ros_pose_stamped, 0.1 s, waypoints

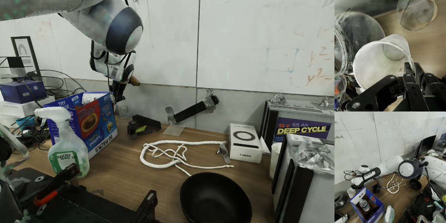R 713 464 139, 11 53 -84, -18 -82 -54, 6. Camera 1 -245 416, 84 42 -34, 44 -90 -3
pose: {position: {x: 0.7131, y: 0.4635, z: 0.1392}, orientation: {x: -0.954, y: 0.103, z: -0.030, w: 0.280}}
gripper: {position: 0.0064}

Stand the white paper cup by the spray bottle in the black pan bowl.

pose: {position: {x: 0.7041, y: 0.4400, z: 0.1748}, orientation: {x: -0.951, y: 0.145, z: -0.040, w: 0.269}}
gripper: {position: 0.0076}
